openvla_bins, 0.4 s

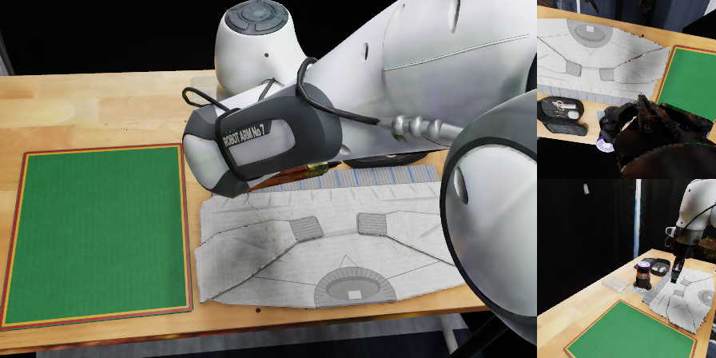R -36 8 865, -6 53 85, -96 20 -20, 0. Camera 856, 8 -58 -81

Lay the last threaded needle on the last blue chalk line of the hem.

110 127 171 132 137 142 0
